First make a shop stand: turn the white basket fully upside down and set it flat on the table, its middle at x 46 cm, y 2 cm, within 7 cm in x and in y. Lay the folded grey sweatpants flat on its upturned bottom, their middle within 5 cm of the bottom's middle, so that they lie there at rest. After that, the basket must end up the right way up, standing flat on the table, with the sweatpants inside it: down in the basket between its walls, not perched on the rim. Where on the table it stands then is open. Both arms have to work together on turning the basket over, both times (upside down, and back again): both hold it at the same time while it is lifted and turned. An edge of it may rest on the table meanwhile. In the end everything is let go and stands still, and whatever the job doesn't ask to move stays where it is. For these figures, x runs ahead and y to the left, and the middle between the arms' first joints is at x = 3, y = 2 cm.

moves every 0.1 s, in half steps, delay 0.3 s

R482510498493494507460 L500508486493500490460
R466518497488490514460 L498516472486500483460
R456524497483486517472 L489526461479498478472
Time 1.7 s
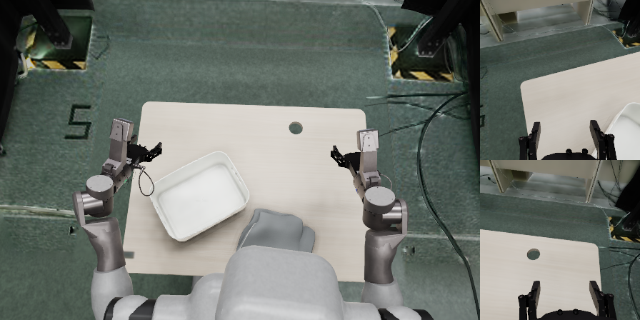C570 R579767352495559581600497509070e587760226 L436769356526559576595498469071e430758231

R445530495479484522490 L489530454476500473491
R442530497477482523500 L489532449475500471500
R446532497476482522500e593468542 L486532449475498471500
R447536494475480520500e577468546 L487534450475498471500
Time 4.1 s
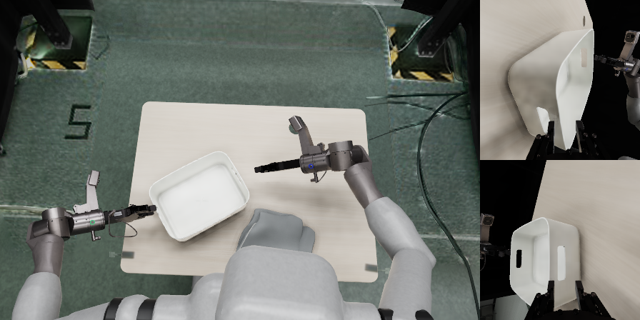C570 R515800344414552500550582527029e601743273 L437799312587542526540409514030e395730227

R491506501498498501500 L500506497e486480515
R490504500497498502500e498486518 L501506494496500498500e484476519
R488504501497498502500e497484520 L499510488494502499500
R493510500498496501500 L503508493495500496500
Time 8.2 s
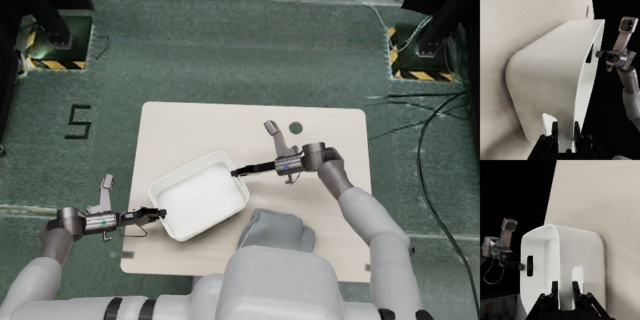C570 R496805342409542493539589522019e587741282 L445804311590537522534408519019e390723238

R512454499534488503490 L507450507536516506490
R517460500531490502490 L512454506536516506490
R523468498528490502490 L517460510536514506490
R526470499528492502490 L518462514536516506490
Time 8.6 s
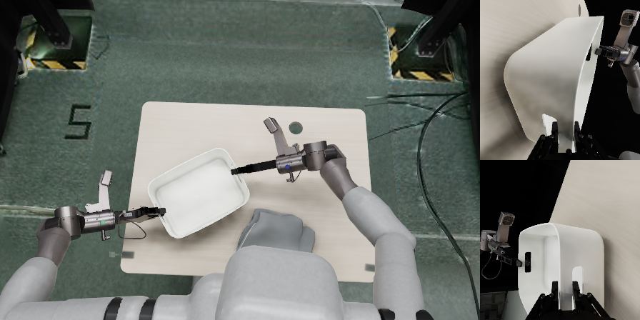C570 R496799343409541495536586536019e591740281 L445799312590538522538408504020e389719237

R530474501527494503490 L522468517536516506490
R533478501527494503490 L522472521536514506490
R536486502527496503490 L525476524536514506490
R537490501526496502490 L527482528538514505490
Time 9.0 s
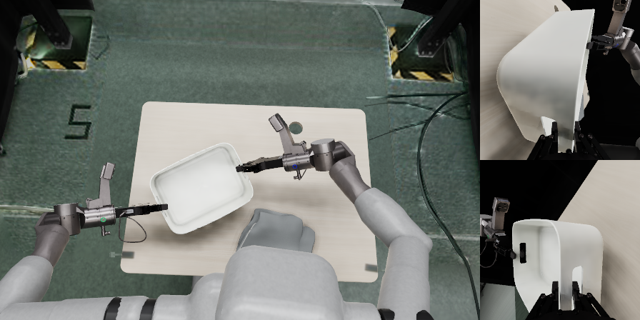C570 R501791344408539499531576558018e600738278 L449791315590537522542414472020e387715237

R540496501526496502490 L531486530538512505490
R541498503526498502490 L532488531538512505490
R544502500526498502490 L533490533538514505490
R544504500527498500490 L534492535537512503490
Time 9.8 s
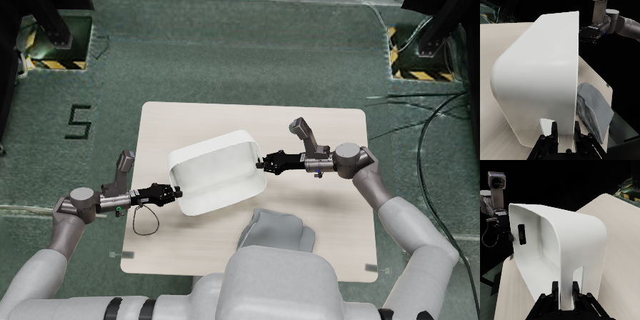C570 R517787347407534511527546584018e612736271 L460788325591533523539446425020e391724240

R545522498529500499490 L537508542538510505490
R547524496529500496490 L540508543538510505490
R545524498531498495490 L540508543540510504490
R543524499531498495490 L540508546538508502490
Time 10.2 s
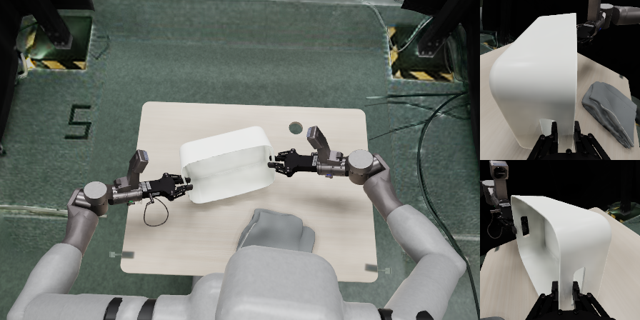C570 R525788348406531517526528592019e615737267 L467790331592531524534467412020e396731243

R542516497533498494490 L538500544537508503490
R541510496533498494490 L537490542538508505490
R537508496533498491490 L536488541541508506490
R534512496535496490490 L535492539540508504490
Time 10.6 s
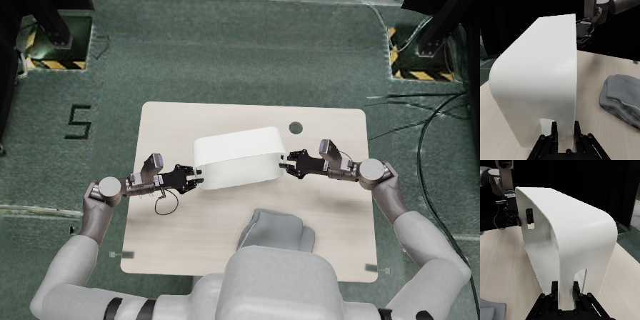C570 R535791350407528526527501596019e617737264 L475793339593528524526497404020e403739250

R530512494535496490490 L533496536538508505490
R528514495534496489490 L531498534538508505490
R524518493534494489490 L528502529538508505490
R521520495535494487490 L526504526538508505490
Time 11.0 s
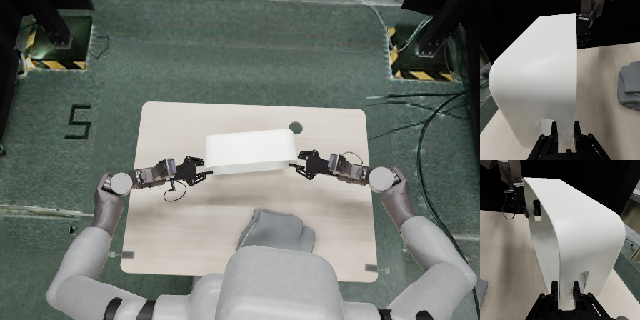C570 R542791351409525532525473593020e619736261 L482793345593526525519526405020e409743255

R515528494535494487490 L521510522536508506490
R512530496534492489490e479522498 L518514519536508506490
R508536497532492487490 L514520512537508508490
R504534499534494486490 L511522509537508508490
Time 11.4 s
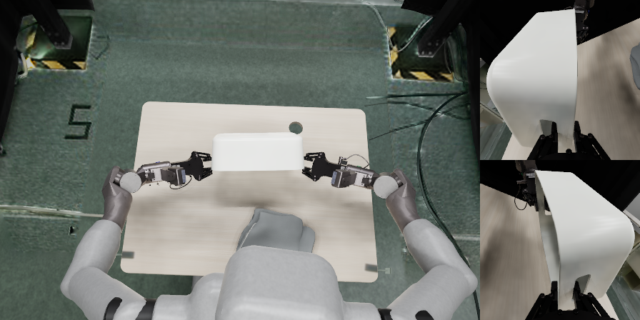C570 R546794350409523535519447583021e618738261 L486796349593525526510552415020e414746260

R502536499534492486490 L509524506536510506490
R500538500534490489490 L506526505536510506490
R500536503529492489490 L506524505533508506490
R500530503525496490490 L506524501528508505490
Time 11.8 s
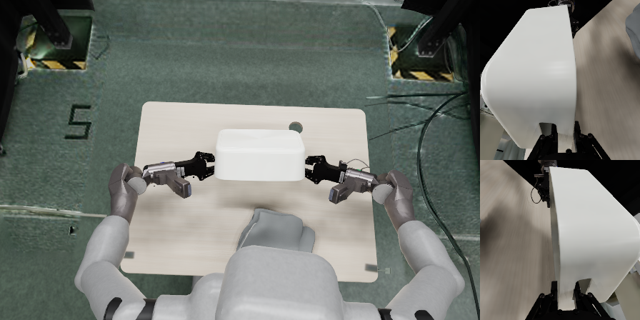C570 R547800350410524535508428569021e614741261 L487802350593525526501572430020e420748264

R498524501521496492490 L503524498523508505490
R497522500515496494490e490492524 L503524498517508507490
R498518501511496495490e494488526 L504516502513504505490
R499516498513494494490 L506512501512504504490
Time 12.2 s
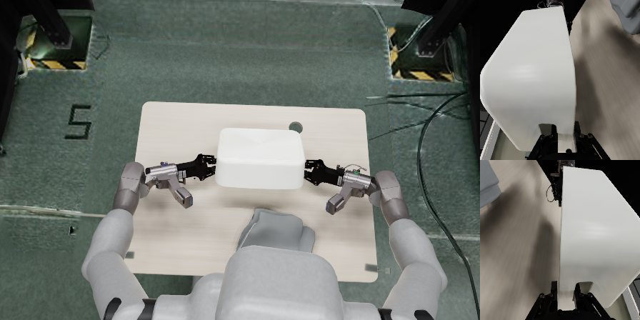C570 R547807350410523536498414550021e607744264 L487808351594523527493586450021e423747271

R498518497510496493490 L503512500511504502490e507488524
R498518497508496494490 L504512502510502503490e507486524
R499518496510496493490 L506512501511504505490
R497516495507496495490 L502510499508504504490
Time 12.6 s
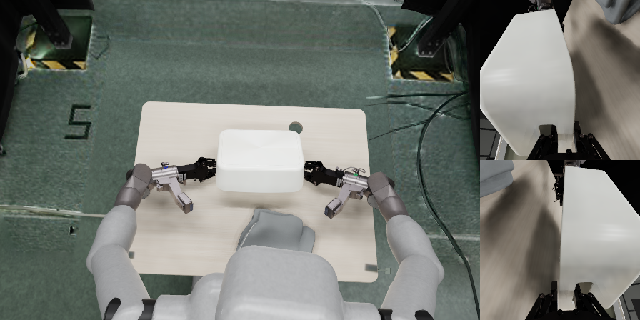C570 R548809350410523536495410543021e605743268 L487811351594523527490590457021e426746274

R498508497e495494513 L503504500
R497504500
L504498502
L504498502
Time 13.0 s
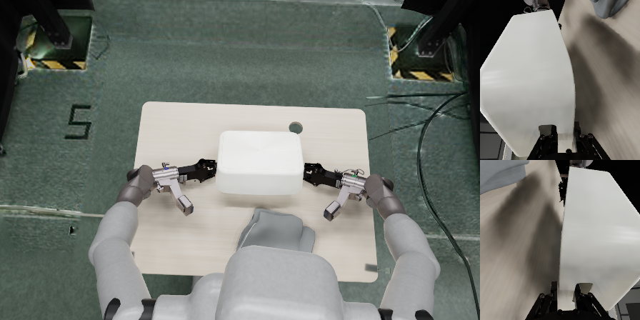C570 R548812350410523536492408538021e604743270 L487813351593524527487592463021e427744277

L504498502
R498502497 L503498500
R498502497 L503498500
hold
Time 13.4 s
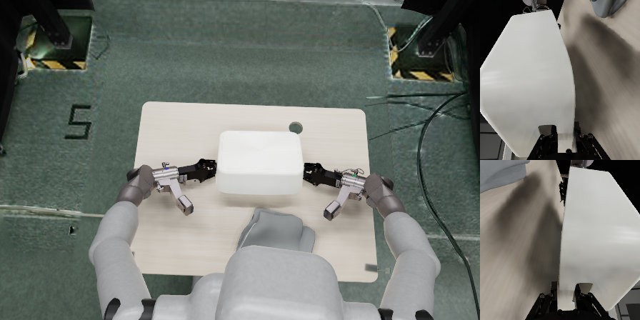C570 R548812350410523536491408538021e603743271 L487813351593524526487592463021e427744278

hold
R499502498502498499514 L502500499503502500514
R499504498504496495506 L502500499505502504506
R502508503512494489500 L498508497511506509500
R505510504520490483500 L495514489518510514500
R507512503521486478500 L493520490519512521500
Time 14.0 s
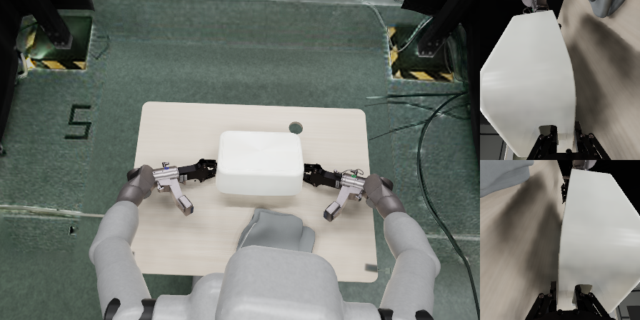C570 R547813349410525535489408537028e604742271 L488813351593525526485592465028e427744278

R508512501521484478500 L494518487519516521500
R508510501521482478500 L492520489521516522500
R507512500520482476500 L491516494521516522500
R513506501519486482500 L485512493517514517500
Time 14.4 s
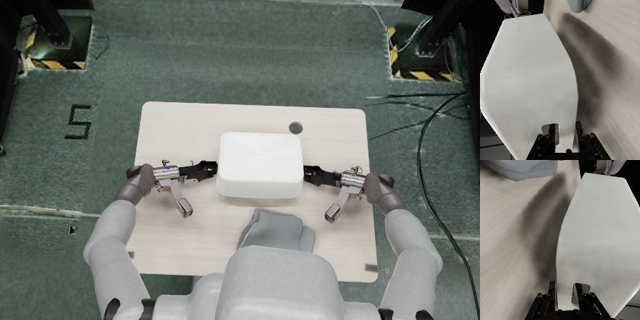C570 R549817349411534530472406522026e605741272 L486817350592533522471593480026e424742277

R517502500517488486500 L481506494516512513500
R532500500513492491500 L469504495513508508500
R542498500511496495500 L459500497510506503500
R547492486505500497500 L458494483505506504500
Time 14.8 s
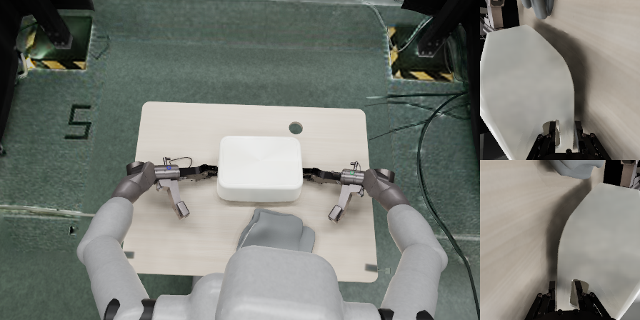C570 R550819348413542525459409507026e606739274 L485819349589541519459591494026e422741278

R545486473 L461490469500506507500
R538482453497502495500 L477484443499510506500
R527480442495502493500 L489482429496514505500
R520478439497502495500 L495482427496514505500e447470467
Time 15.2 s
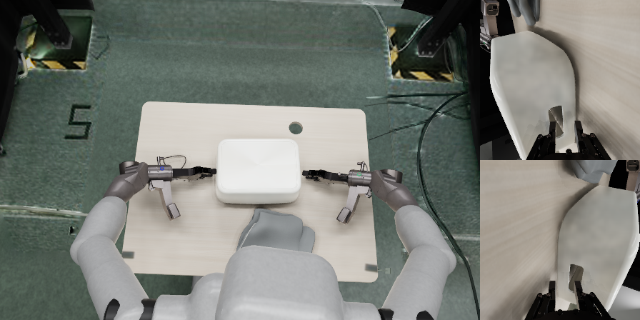C570 R556818346413543525455410501026e611736271 L479818347589543517456590502026e418738277

R520480439497502495500 L495482430496512505500
R519480437497502495500e551460451 L495486423497516507500
R521480436497502495500 L496484422497516507500
R514492458 L496492449496508505500
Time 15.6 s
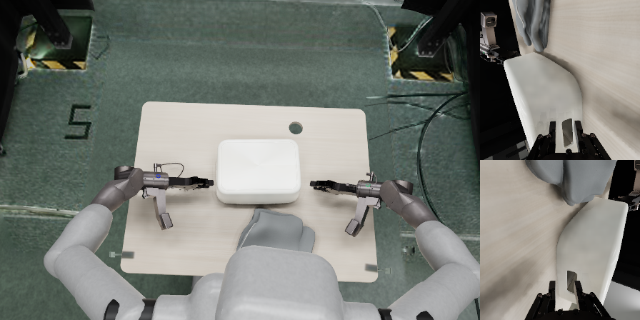C570 R561813334416548525452413504026e625730259 L478813333588547508453588505026e406733269

R512494455498500497500 L503494456496508505500
R512492440497502495500 L512492448496512505500
R516494430495502493500 L514490444496514505500
R511498429495502493500 L519496450496512505500
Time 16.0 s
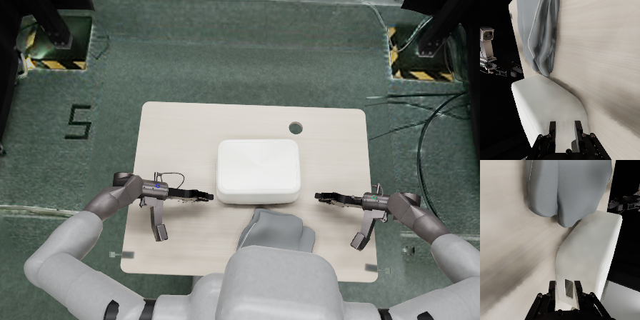C570 R563810324417550525450414506026e633724251 L479810322586550500450586508026e400728265

R507502427495502493500 L527500459498512504500
R505506423493502493500 L532500462496512505500
R505504452495502496500 L519502475498508504500
R505504452498502497500 L521498478500508503500
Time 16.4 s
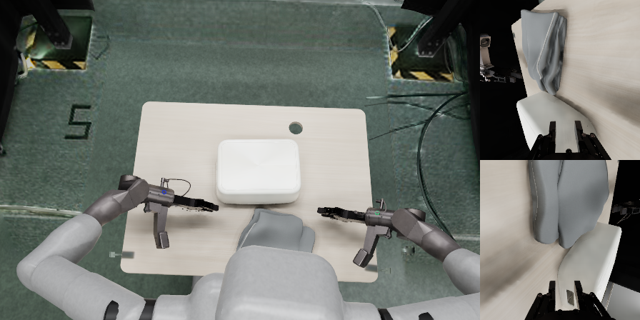C570 R564810312420554525446416509026e637718244 L483808314585552492448585511026e398727263

R506504439497502495500 L528502473499510506500
R506508422493502493500 L537498469498510504500
R505504452497502495500 L522500479498506501500
R504504458498502497500 L516500481497506502500
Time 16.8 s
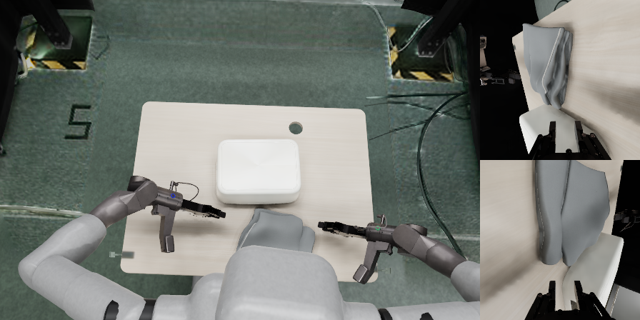C570 R564810300422557525444418513026e640712239 L489808309582555486446583514026e398727264

R506504459497502495500 L517504478498508504500
R505506455495500496500 L521500481500508503500
R504502468 L513502484500506503500e502494513
R506502474498502497500 L511500487e502492513
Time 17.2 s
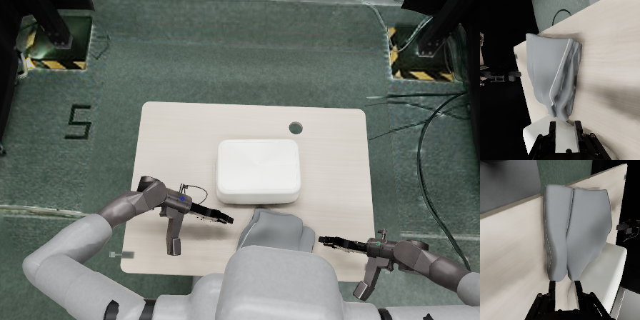C570 R564811288424561524441421516026e642707236 L495807304580556481446583516026e400728265

R505502479 L506504491500504503500
R505502487 L500504493
R505502489 L501504494
R505500489 L501504494498502501500
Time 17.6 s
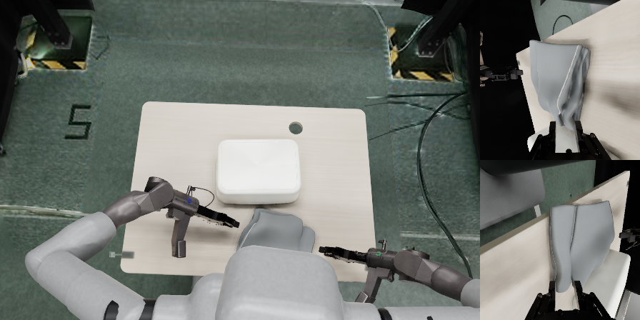C570 R564812283425562523440422518026e642704235 L498807302579557479446582517026e400728267

R505500487 L503504493
R505502487500500497500 L503504493498502501500
R504502488 L501504492e500492510
R504500492 L500502493e498490511
